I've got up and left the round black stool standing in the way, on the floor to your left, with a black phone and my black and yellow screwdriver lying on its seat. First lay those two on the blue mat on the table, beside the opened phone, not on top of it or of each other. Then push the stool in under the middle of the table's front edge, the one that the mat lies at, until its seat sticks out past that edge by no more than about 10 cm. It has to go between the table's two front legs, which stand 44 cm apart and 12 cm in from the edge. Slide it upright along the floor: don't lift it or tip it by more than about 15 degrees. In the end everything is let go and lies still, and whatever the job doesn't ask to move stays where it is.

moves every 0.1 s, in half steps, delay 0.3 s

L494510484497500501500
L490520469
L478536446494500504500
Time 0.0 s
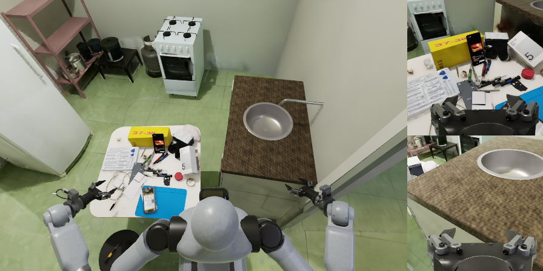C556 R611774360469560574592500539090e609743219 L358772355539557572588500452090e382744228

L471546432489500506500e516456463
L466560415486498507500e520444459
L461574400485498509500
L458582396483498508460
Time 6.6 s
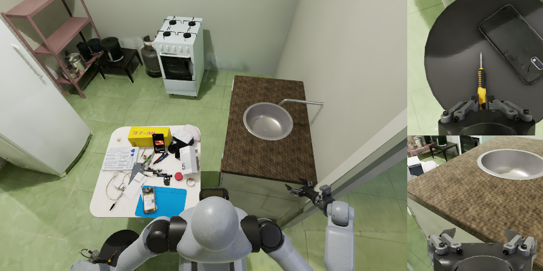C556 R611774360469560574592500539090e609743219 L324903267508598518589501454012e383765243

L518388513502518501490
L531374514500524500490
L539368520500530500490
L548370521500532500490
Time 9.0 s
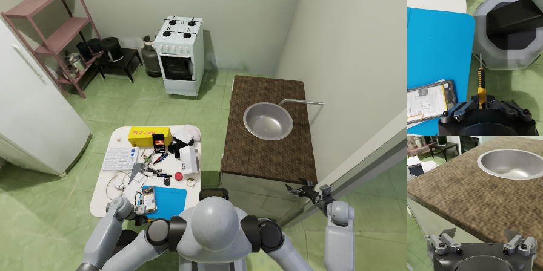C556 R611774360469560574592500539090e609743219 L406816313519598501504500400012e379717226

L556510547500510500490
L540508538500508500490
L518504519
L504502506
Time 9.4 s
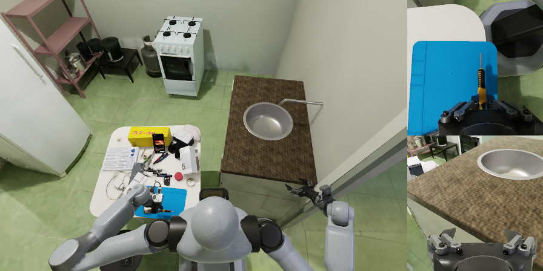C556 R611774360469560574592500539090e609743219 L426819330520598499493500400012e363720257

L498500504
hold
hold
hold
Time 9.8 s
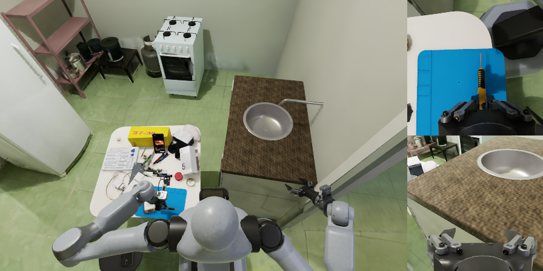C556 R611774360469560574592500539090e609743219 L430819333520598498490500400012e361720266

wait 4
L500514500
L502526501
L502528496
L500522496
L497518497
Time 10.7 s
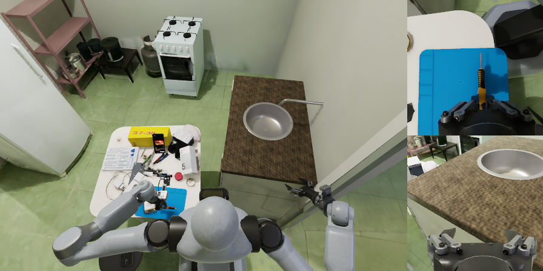C556 R611774360469560574592500539090e609743219 L430821334520598499491501400012e361720267

L499516497
L499514497
L499514497
L499512497
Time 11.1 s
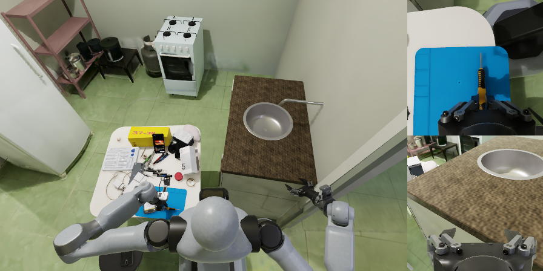C556 R611774360469560574592500539090e609743219 L430825334520598499491501400012e361720269

L499510497
L499512497
L499508497500502500525
L499504497500502500525
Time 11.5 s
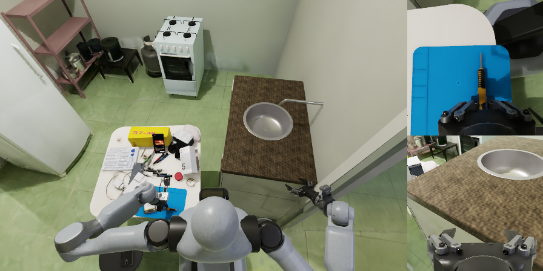C556 R611774360469560574592500539090e609743219 L430827334520598499491500400012e361720271

L499502497500500500520
L499502497500500500506
hold
hold
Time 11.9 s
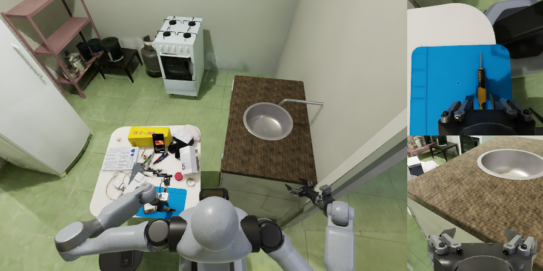C556 R611774360469560574592500539090e609743219 L431828334520598499490501401032e361720271

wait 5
L497482501
L493464501
L489436506
L487418505
L470410484503492497500
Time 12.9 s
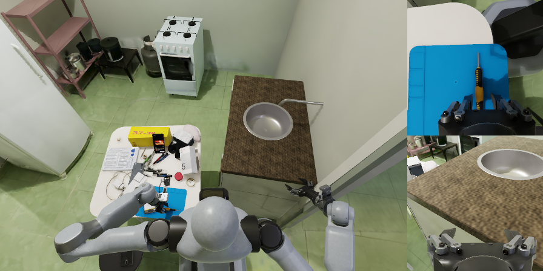C556 R611774360469560574592500539090e609743219 L430826333520598497490499401035e361720268

L454410460504484495500
L443444431505476493540
L440476414505472493540
L438492398501468492540e626456335
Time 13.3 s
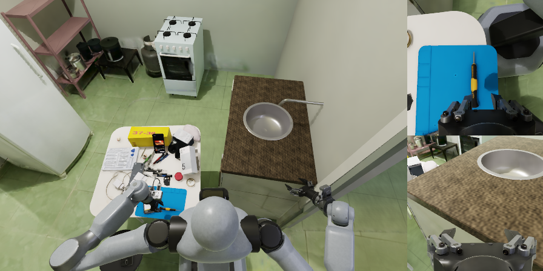C556 R611774360469560574592500539090e609743219 L424810329521598498494499400035e366721252

L440498394501468492525e637438359
L428516396500464496514
L427528404501460494505
L427552417501454494500
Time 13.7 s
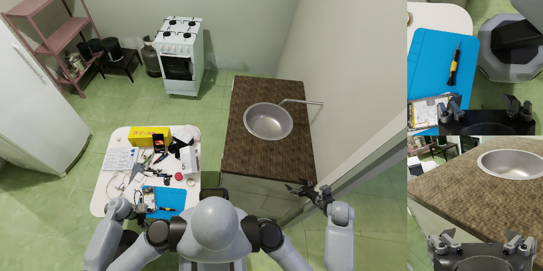C556 R611774360469560574592500539090e609743219 L412805311527596505513502401080e387719218

L426570430501450494500
L436580443501450494500
L433588453500450496500
L437594464502450496500
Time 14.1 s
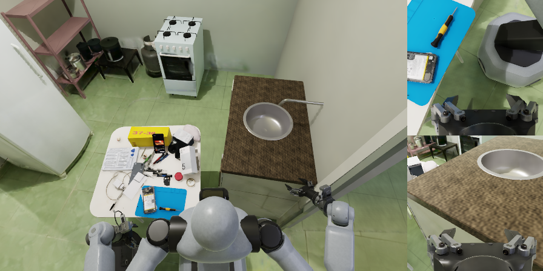C556 R611774360469560574592500539090e609743219 L397813293527595515541502409089e410715202

L438598468502450496500
L442602472502450496500
L443606477501450498500
L445608482499452497500
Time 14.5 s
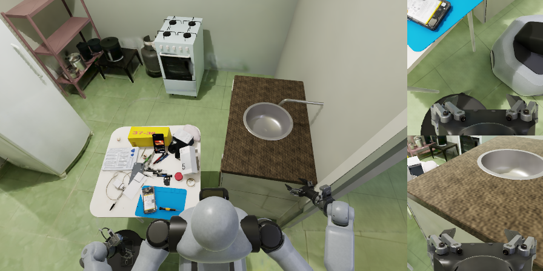C556 R611774360469560574592500539090e609743219 L383831284523594525571502429089e416723199

L446610485501452498500
L446612489501452498500
L448614490502450496500
L447614496501450498500
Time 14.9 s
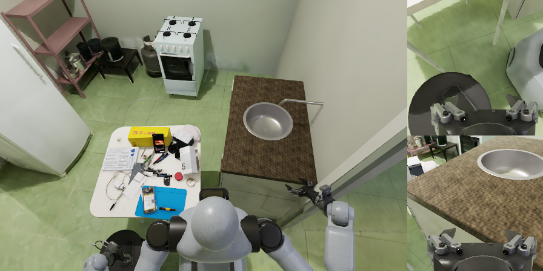C556 R611774360469560574592500539090e609743219 L371852279513594532591501458089e418738200

L450616495501450498500e503586538
L458602501501458498500e498574539
L465590495499464497500
L471564502501474498500
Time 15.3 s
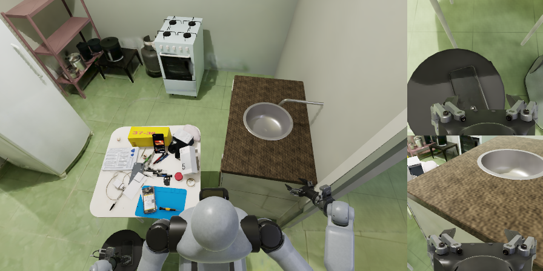C556 R611774360469560574592500539090e609743219 L359876277501594535600501493089e420756205

L479548502501480498500
L488526501500488500500
L498510504
hold
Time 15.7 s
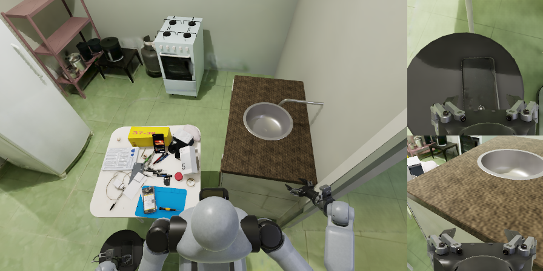C556 R611774360469560574592500539090e609743219 L352891276494594534599501515089e420768212

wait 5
L502514505
L502530510
L503536512
L499530513
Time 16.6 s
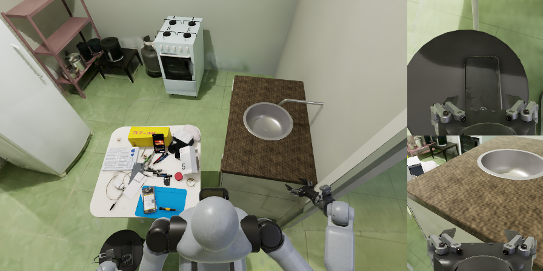C556 R611774360469560574592500539090e609743219 L351894277493594534598501519089e421771214

L497524512
L496518509
L497514507
L496512505
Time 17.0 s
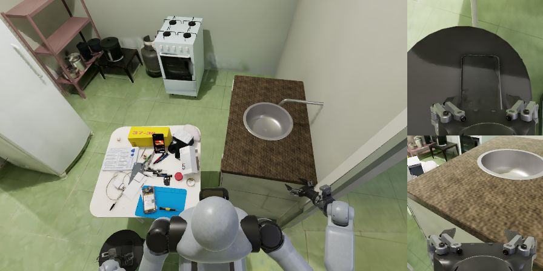C556 R611774360469560574592500539090e609743219 L352901279493594534598500519089e420774217

L496510505e487500505
L496510505e487498505
L498506504
L498506504
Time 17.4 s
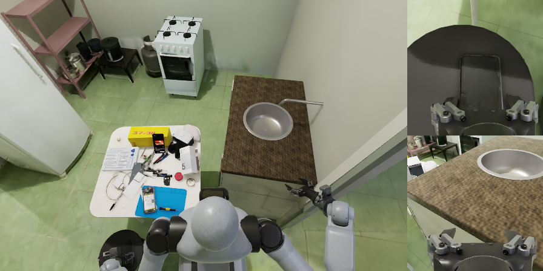C556 R611774360469560574592500539090e609743219 L352904280493594534598500520089e419776219

L497506507
L496504505502502501460
L497500503502502501460
L500500500500500500460
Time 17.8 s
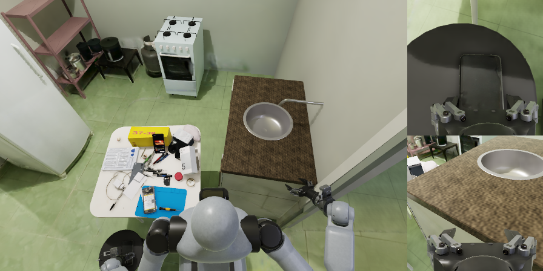C556 R611774360469560574592500539090e609743219 L352906280493594534598500519089e418776220

L503500499500500500460
L503500499500500500460
hold
hold
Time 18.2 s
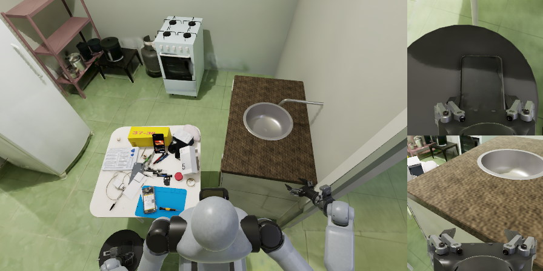C556 R611774360469560574592500539090e609743219 L351906281493594535598501519081e418776220

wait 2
L502480501500504500490
L502462501
L500430500500510500490
L504408502500516500490
L508382501501528503490
L515364505501538503490
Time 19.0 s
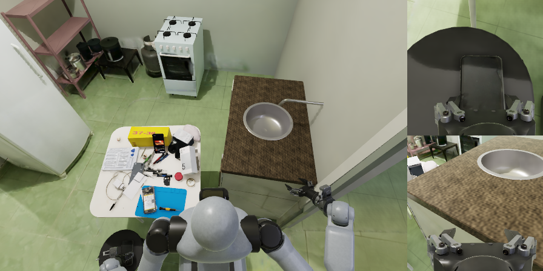C556 R611774360469560574592500539090e609743219 L352901280494594534599500517081e417773217

L523360503501544503490
L528360506501548503490
L534366502501552503490
L537370501501554503490
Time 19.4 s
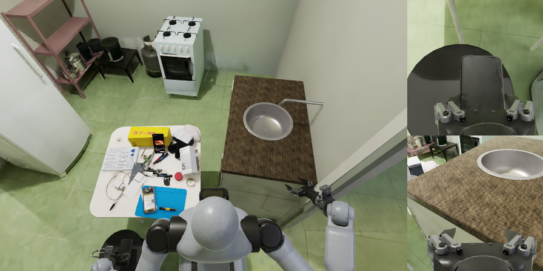C556 R611774360469560574592500539090e609743219 L356878280502594535600499496081e415757208

L539378500499554502490
L539382500499554502490
L545392511499554502490
L552400521499554502490
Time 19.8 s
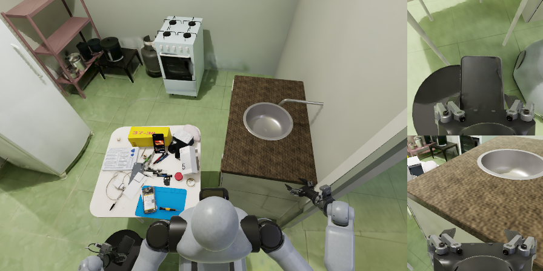C556 R611774360469560574592500539090e609743219 L364852279514593533592500460081e412736202

L566412544502554501490
L573420558502554501490
L583436578502554501490
L589448590501552503490
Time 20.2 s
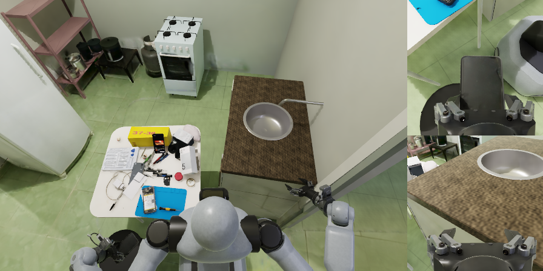C556 R611774360469560574592500539090e609743219 L374831282525594524570500429081e409722202

L594464599500546500490
L593474602500542500490
L590486608502538501490
L590492608503536499490
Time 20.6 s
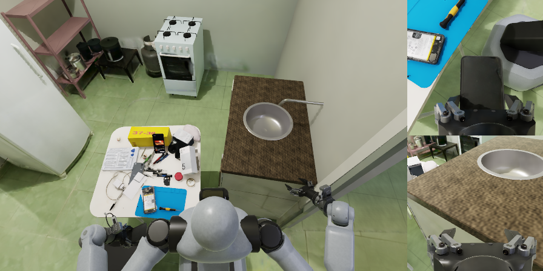C556 R611774360469560574592500539090e609743219 L391819298532594514541500409081e399717208

L588500607503534499490
L586506608500530500490e399506659
L586510606500528500490e412498678
L580516606500526500490
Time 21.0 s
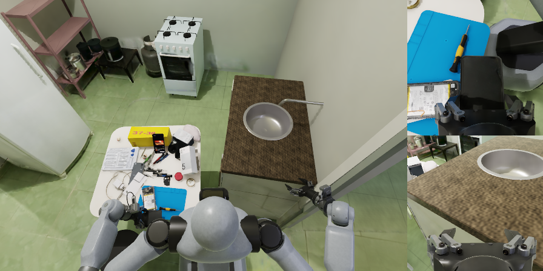C556 R611774360469560574592500539090e609743219 L409817319534594506517500401081e379721228

L569516592500522500490
L554516581500518500490
L539512559500512500490
L528510545500508500490
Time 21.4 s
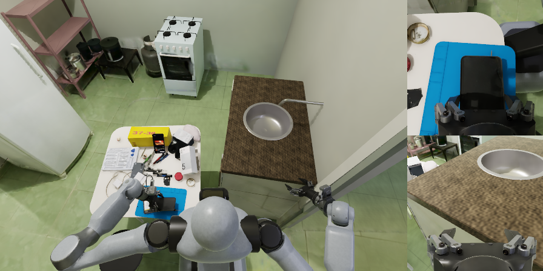C556 R611774360469560574592500539090e609743219 L426819341535594500499500400081e362721262

L516506523
L503502508
hold
hold
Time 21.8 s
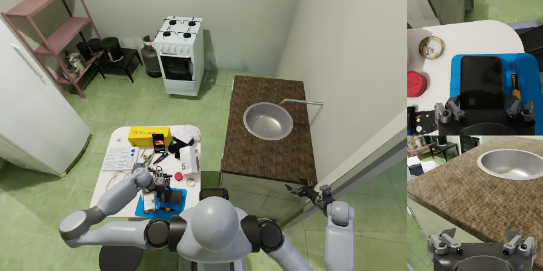C556 R611774360469560574592500539090e609743219 L434821353535593497491500400081e360720282

hold
L503500497
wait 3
L503514499
L503524499
L499528497
L497522501
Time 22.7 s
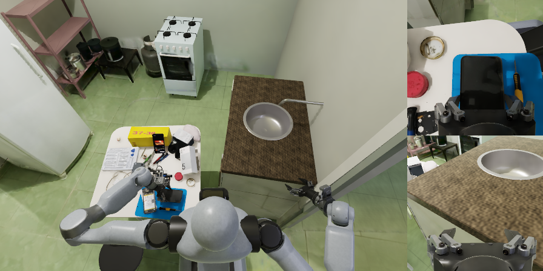C556 R611774360469560574592500539090e609743219 L434822353535593497490500400081e360720284

L496518500
L496514500
L497514501
L497514501
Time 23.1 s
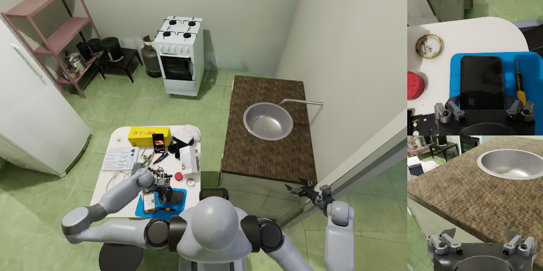C556 R611774360469560574592500539090e609743219 L435826353536593497490500400081e360720286

L497510501
L496510500
L497512503
L497508503501500503514
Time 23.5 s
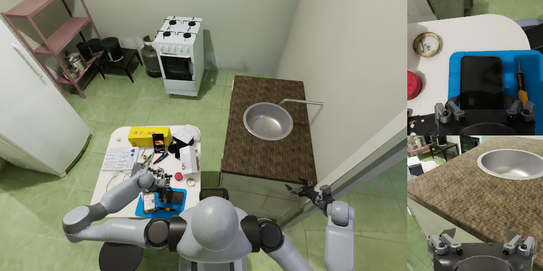C556 R611774360469560574592500539090e609743219 L435829353536593497490500400081e360720287

L497504503501500503510
L497500501500500500508
hold
hold
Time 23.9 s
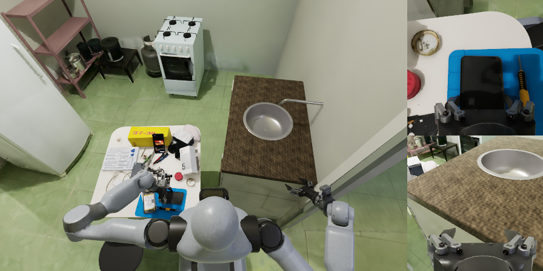C556 R611774360469560574592500539090e609743219 L434830353535594497490500400084e360721288

L497502503
L497502503
hold
hold
hold
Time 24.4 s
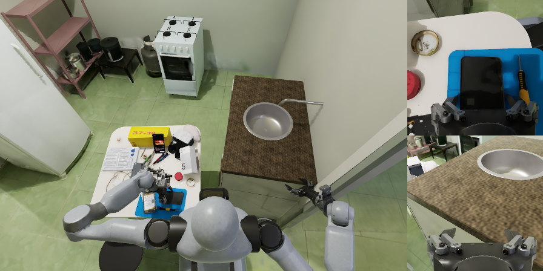C556 R611774360469560574592500539090e609743219 L434830353535593497490500401089e360721288

hold
L494482499
L487464501
L478434506
L472416505
L451412483504498500500
L433414455504496500500
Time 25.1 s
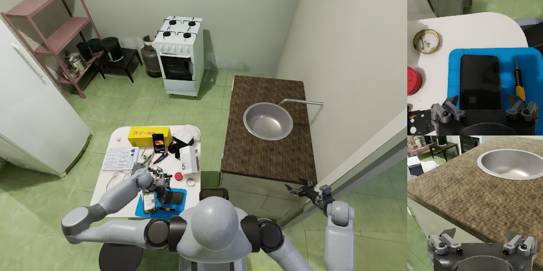C556 R611774360469560574592500539090e609743219 L432826352535594495490499400089e360721283

L426446426503492499500
L426474410504490502500
L426490395502490501500
L429494394500490500500
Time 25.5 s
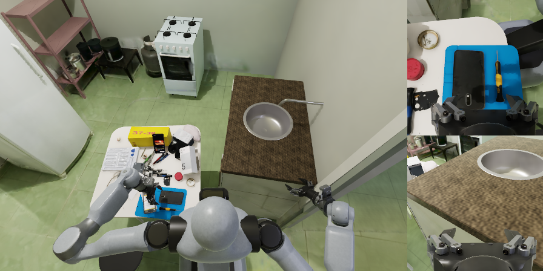C556 R611774360469560574592500539090e609743219 L420810345535593496492499400089e362723264

L424498394500490500500e571456378
L424498394502490501500e573434395
L416502388498488504500
L414508394498486504500
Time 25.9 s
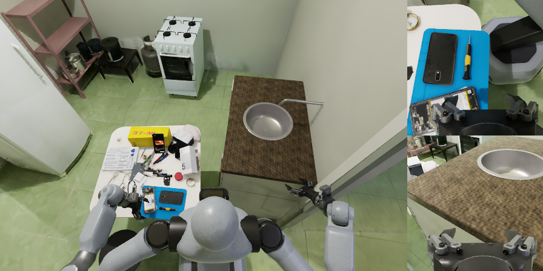C556 R611774360469560574592500539090e609743219 L405807324536593500499500400089e374725234

L411518399498484504500e562462444
L411528399498484505500e551462459
L409540400495482507500
L409548409497480507500
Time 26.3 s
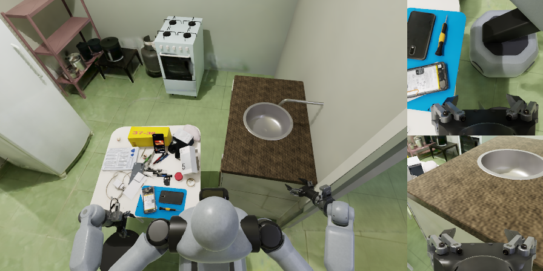C556 R611774360469560574592500539090e609743219 L388808303534594503506502400089e389716216

L409560420496480509500
L410568427496480509500
L412578437497480512500
L411584443496478514500
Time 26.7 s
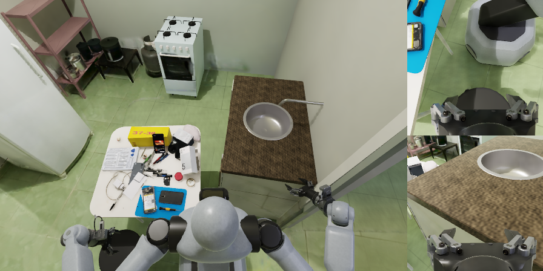C556 R611774360469560574592500539090e609743219 L369817284528596505518500402089e396713210

L418592453497478512500
L418596459496478514500
L421600465495478515500
L423604470497478516500
